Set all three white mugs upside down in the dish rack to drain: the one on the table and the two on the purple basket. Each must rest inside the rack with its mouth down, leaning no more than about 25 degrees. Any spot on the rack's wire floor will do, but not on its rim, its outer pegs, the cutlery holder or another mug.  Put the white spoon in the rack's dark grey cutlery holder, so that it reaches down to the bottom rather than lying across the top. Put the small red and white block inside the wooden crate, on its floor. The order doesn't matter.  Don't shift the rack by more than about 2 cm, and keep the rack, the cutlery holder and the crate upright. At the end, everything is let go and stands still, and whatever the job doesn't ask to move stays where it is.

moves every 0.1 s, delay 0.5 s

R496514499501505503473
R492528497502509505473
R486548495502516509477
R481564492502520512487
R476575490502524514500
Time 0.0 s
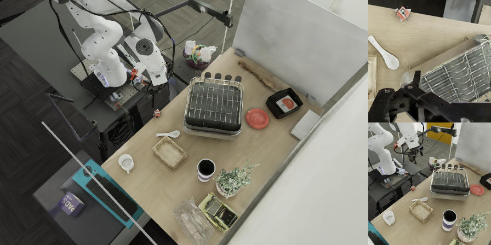C564 R480795447519597516553476582089e382703515

R474580489502526515500
R473582489501527515500
R472582490500527516500
R473579491500527515500
R474576492500526515500
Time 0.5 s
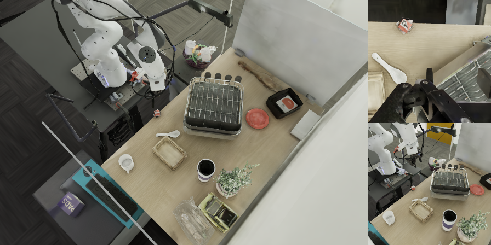C564 R477807446514597518566477572062e386702512

R477567492499523513500
R479558492499520511500
R486538494499513507500
R491520496498507504500
R496507496498504502500
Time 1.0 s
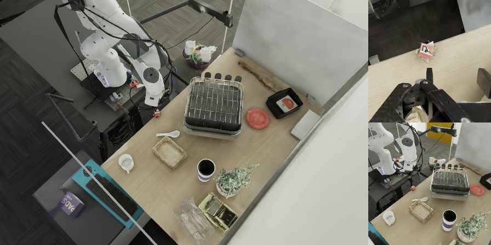C564 R468837444502598520589489545062e400702502

R499499496
R499498497
R498498497
R498498498
R498499499
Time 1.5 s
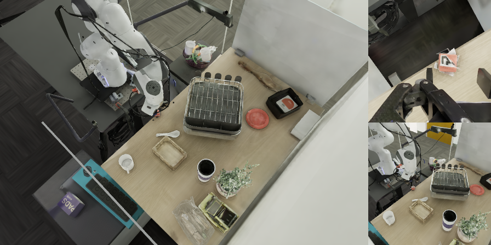C564 R462855443495597522596499527062e412705492

R498499500
R499499501
R499499502
R499499502
R498499502
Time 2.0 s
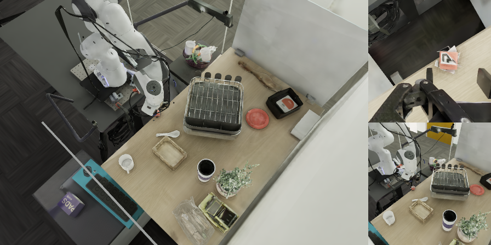C564 R462855442494598521597501525062e412705491

R498499501
R499499501
hold
hold
hold
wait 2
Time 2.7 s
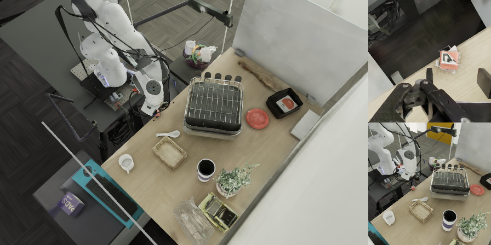C564 R462854442494598520597501525062e412705491

R499510502
R499520504
R498532507
R500542509501501500500
R502545508
R503545506
R503538503
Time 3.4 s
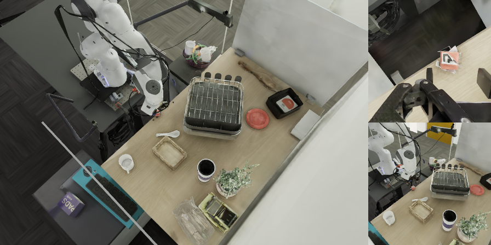C564 R461855443495598520597500525062e412705491

R504532501
R505522499
R506515498
R507510497502499499460
R507507498502500499460
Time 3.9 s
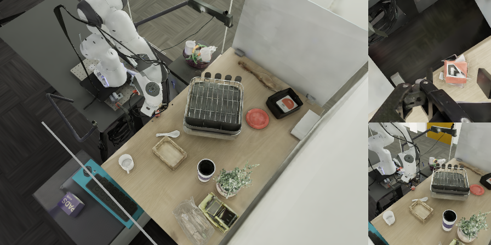C564 R460866445495598519597501523062e417708487

R506507498502500499460
R506507498502499499460
R504507499502499500461
R503506499501499500470
R501506501501500501471
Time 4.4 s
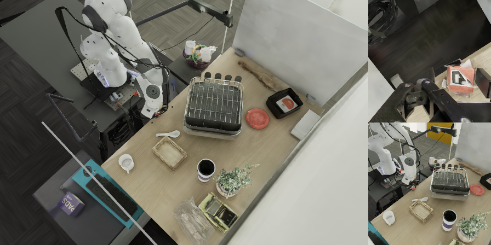C564 R460871446494598519597501523053e422710483

R500506501501500501471
R499506502
R499506502
R499506502
R499506502
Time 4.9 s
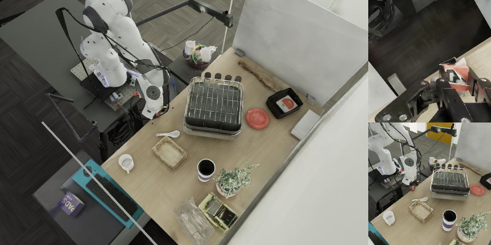C564 R461871445496598519597500524029e422711483

R500496498501501501490
R500485495501503501490
R503469480501509500490
R504454467501515500490
R506442448500524500490
R507436436500529500490
R510441428500533500490
R512449424500535500490
R518466422501537501490
R525481422503538502490
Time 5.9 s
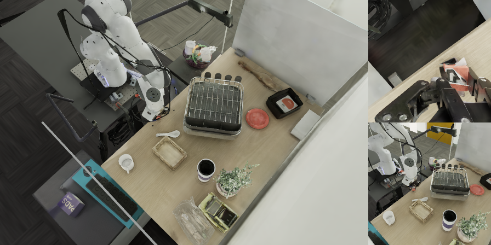C564 R464866438498598519599499516029e421710483

R532503425504538503490
R537520426506537504490
R536531438506532504490
R534535447506528504490
R522525466505519504490
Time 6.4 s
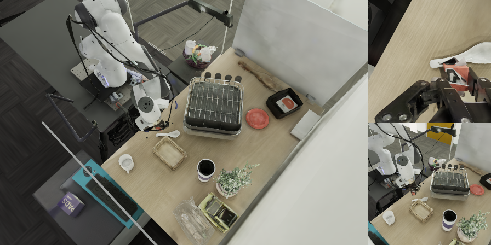C564 R468847409510598515597495474029e417710480

R512512481504511503490
R504500492503506502490
R500492498502504502490
R498490501502503502490
R497490503502503502490
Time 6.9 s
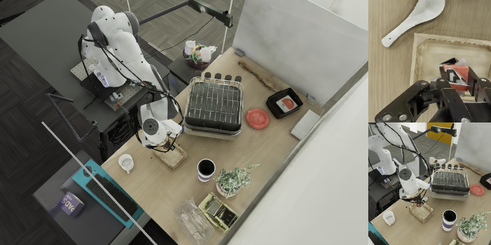C564 R480854385515598514579497438029e428722466

R496492503502502502490
R497494504
R498496504
R499497504
R499498503
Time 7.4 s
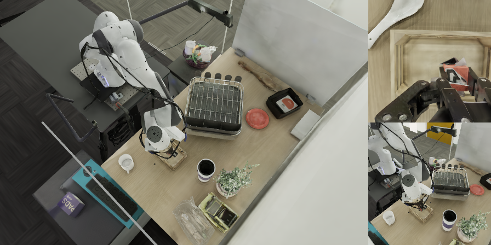C564 R483858381515598515575499433029e431727462

R497499502
R496500502
R496501502
R497501501
R499500501
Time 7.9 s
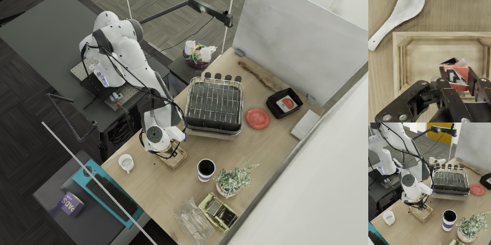C564 R483856381514598516573500432029e431727462

hold
hold
hold
hold
hold
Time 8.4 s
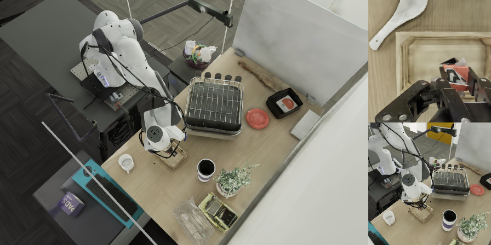C564 R482856382513598516574501432029e431727462

hold
R501510499
R501519499
R501529498
R503538496
R505541495
R507541495
R508533494499500497490
R509526493499500497490
R509517492499500496490
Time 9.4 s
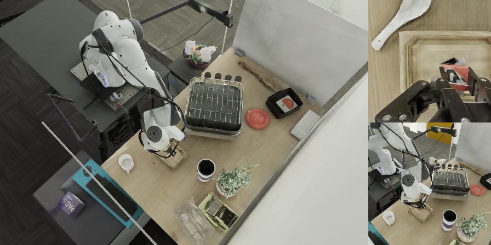C564 R480859383512598516573502432029e432727462

R509511492500499496490
R509508492500499496490
R509507492500500496490
R509508492500500496490
R508508492500500497490
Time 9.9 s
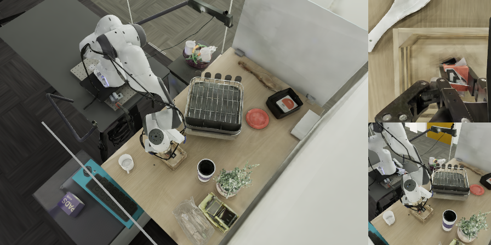C564 R480869384511598516573503432029e434732459

R507508492
R505506494
R503506497
R501506500
R500506501
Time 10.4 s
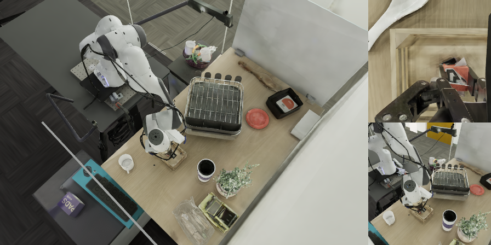C564 R481870383512598516573502432029e435732459

R500506501
R500506501
R500506501500500500519
R500506501500500500519
R499506501500500500519
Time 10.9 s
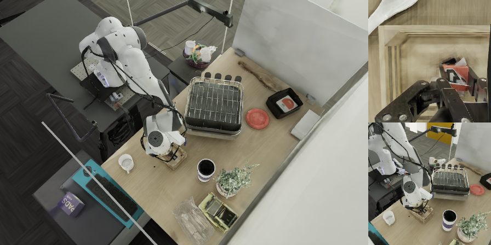C564 R482870381514598515573500432029e435734458

R499504501500500500512
hold
R501495500
R501494500
R500494501
R499495502
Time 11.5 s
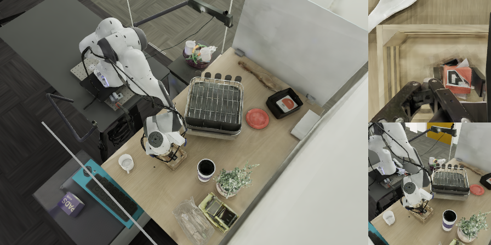C564 R482872381514598516574500432047e435734457

R498496503
R498496503
R498496503
R498490504
R498485504
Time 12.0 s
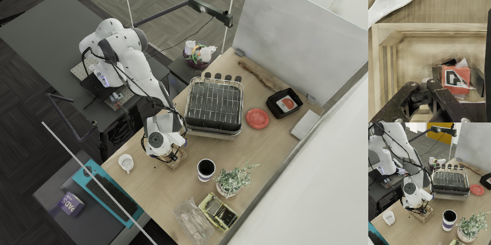C564 R482872381514598515574500432048e435735457

R497475505
R496466506
R489457514502503500490
R481451520502506500490
R469449534502514498493
R461450546502520495500
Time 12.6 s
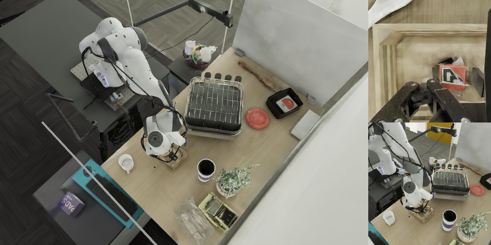C564 R483870380515598514573499432048e434733458

R455463559503530492500
R452475565504537490500
R454498565506542490500
R458514560508545490500
R468526547509541492500
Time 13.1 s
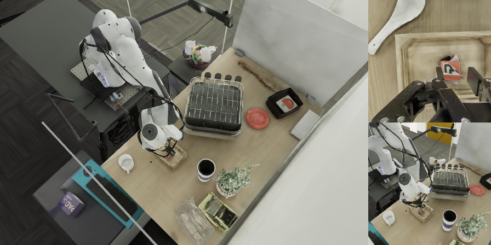C564 R480855384520597514569496427038e428723465

R478531535508535495500
R488521518505522498500
R495511505502512500500
R500503496500506500500
R501500493499504500500
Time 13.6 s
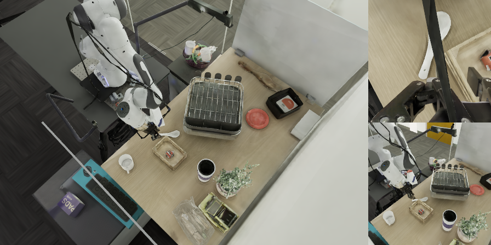C564 R467850405540592507527495404038e415710479

R501500493
R501500493
R501500494
R502500495
R502501496
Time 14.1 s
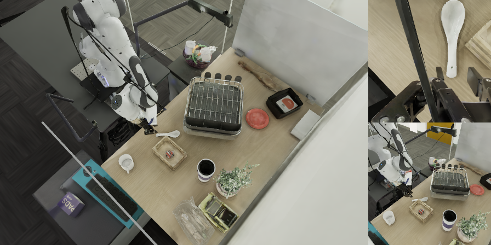C564 R463857413544590502504501400038e415709481

R502501497
R502502498
R501502499
R501502499
R500502500
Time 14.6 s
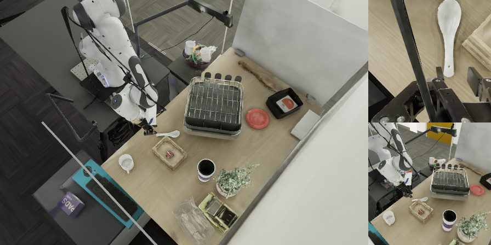C564 R462857412544590501502500400038e415709481

hold
hold
hold
hold
hold
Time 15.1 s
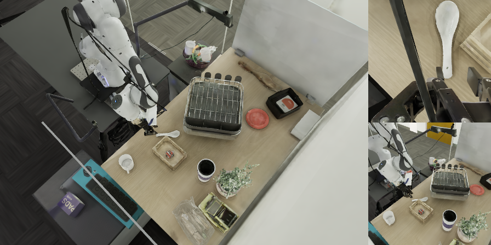C564 R463857411544590500501500400038e415709481

R504511500
R508522501
R511534501
R512544500
R510541498
R508536496
R504524495
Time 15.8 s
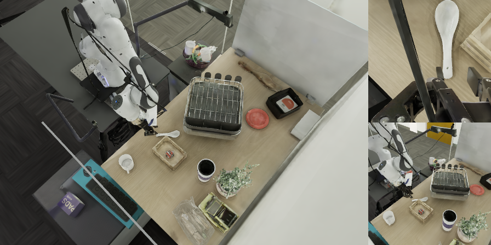C564 R464858412544590500500500400038e416710480

R502515494
R500507495
R500503496
R500501497499498499462
R499500498499498499462
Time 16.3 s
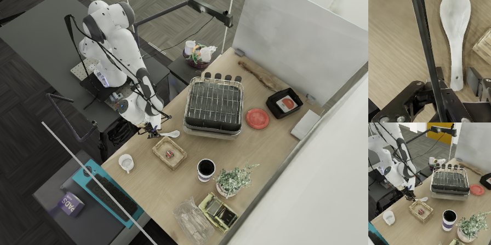C564 R467870413543590501500501400038e424716472

R499500498499497499466
R499501500499497499475
R499501501499498499483
R499501501500499499483
R499501501500499500483
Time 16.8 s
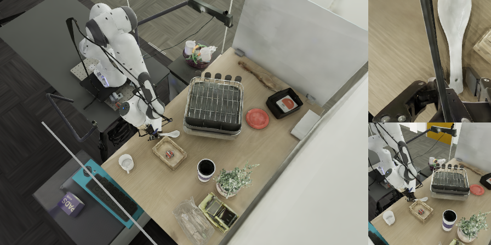C564 R468873412543590501500501400030e426719470

hold
hold
hold
hold
R498491502500498501490
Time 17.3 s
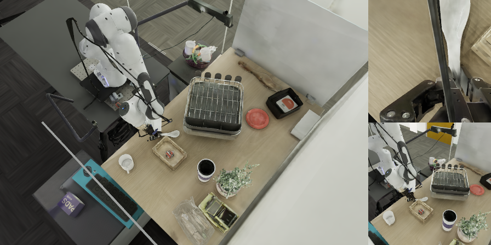C564 R468873411544590500501500400017e426719469

R497482502500496502490
R493465503497489505490
R490450505495485507490
R489436508492478510490
R491428513490472512490
R498424518488468513490
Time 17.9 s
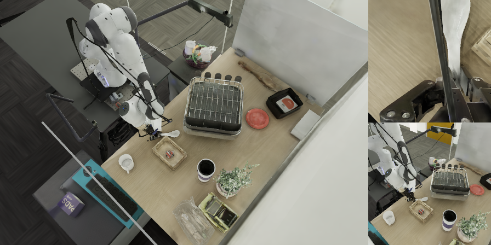C564 R468873411543590501503499400017e425718470

R504423520487467513490
R513421519485467515490
R519419515484468516490
R529417511481471518490
R537415507479474519490
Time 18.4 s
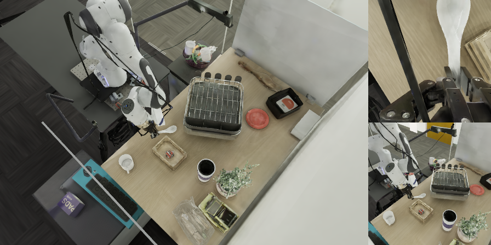C564 R464860409529596504533494406017e419712478

R548418505476479520490
R557421504474483519490
R565428503471487518490
R570434502470489516490
R576443500467491515490
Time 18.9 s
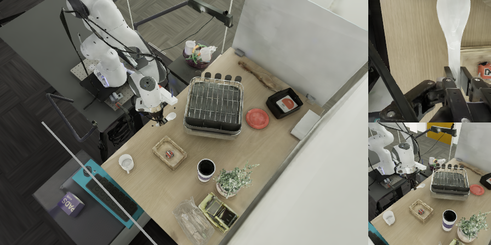C564 R471834412506600492573491432017e407704494

R581451497465492513490
R587465494463491512490
R591476493461490512490
R591492493461489511490
R590504494461488511490
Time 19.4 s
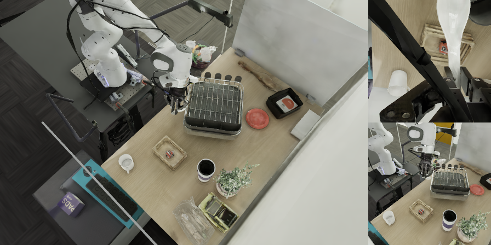C564 R492807414486590459590494456017e408703500

R580514496465489509490
R571518497470490507490
R550510498480493503490
R532499498487496500490
R518489499492499497490
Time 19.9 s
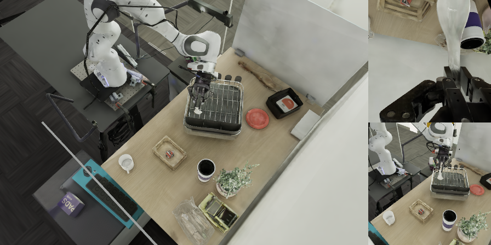C564 R520796412480558421596498474017e427710496

R511482500494499496490
R509482503495499496490
R508485504496499497490
R505489505497499498490
R502493504
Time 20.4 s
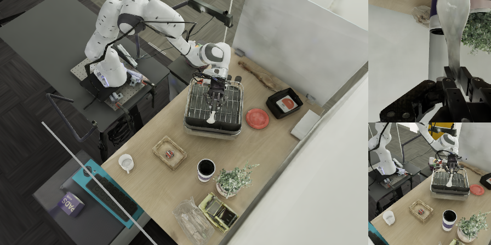C564 R538806410483533407599504484017e447723493

R500497502
R498499500
R498499499
R498500499
hold
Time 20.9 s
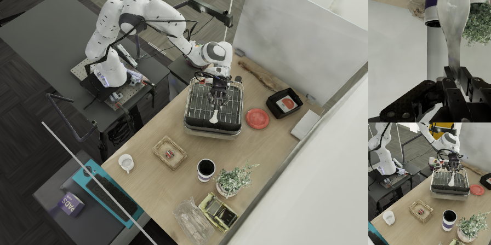C564 R540802410485530406599501484017e448723494

hold
hold
hold
hold
hold
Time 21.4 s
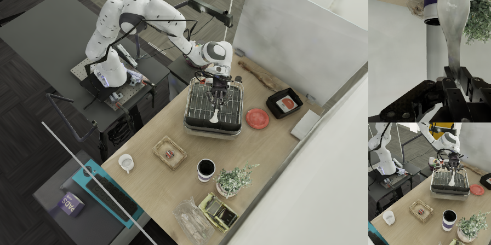C564 R540801410485529405599500484017e448723495

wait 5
R501507500
R501514500
R501525500
R502533500
R504541499
R506545498
R507545498
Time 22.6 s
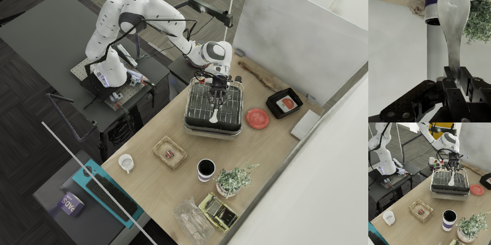C564 R540802410485529406599501484017e448723495

R507544497
R508539497
R509535497
R510529496
R511525496
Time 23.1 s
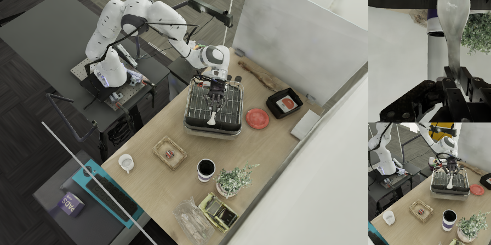C564 R538812411485530406599502485017e450725494

R511521496
R511518496
R511514496
R511510496
R511508497
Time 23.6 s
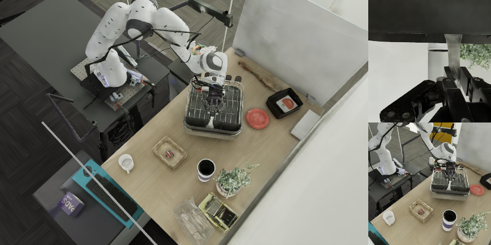C564 R537824411485530406599502485017e455730493

R510507497
R510507497
R508506497
R506505498
R503503499
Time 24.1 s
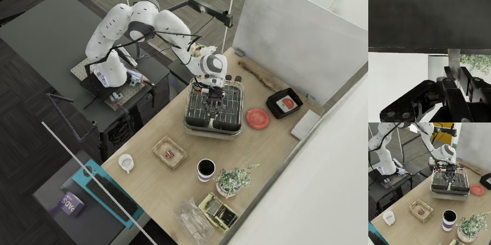C564 R538828411485530406599502485017e456732492

hold
hold
R499498500
R498498500
R498498500
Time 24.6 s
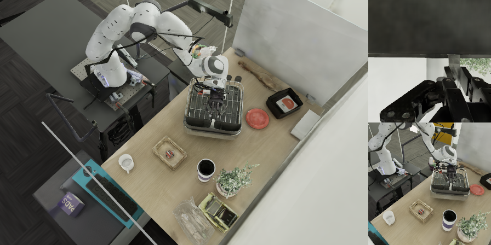C564 R540829410485529406599501485017e458734492

R498498501
R498498501
R498498501
R498498501
R498498501
R498498501
R498498501
R498499501
R498499501
R498500501
R497500501
R498500501
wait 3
R500500500500500500524
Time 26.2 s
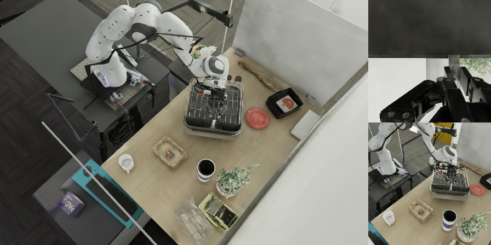C564 R541829410485529405599500485017e458735492

R500500500500500500524
R500500500500500500523
R500501500500500500514
R500501500500500500505
hold
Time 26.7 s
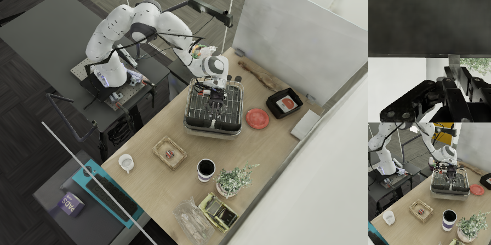C564 R540829410485529405599501485017e458735492

hold
hold
hold
hold
hold
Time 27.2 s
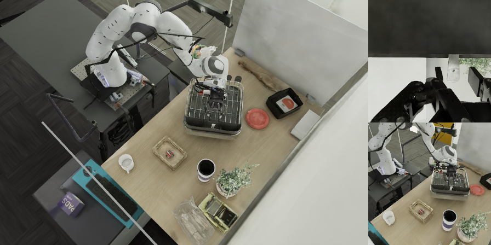C564 R540829410485529405599501485040e458734492

hold
R501496506
R501491511
R495482518502503498500
R487473522503506497500
R466468518507512494494
R449466513510517492494
R430472499513523489500
R417479488515527487500
R410491476514530487500
R409501470513530488500
R413512466512530488500
